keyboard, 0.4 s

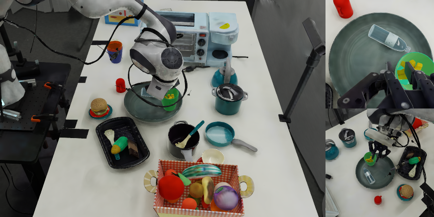R -6 869 1030, -11 84 54, 95 -7 31, 27. Camera 975, 0 68 73, 100 -1 0

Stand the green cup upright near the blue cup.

> d1 f11
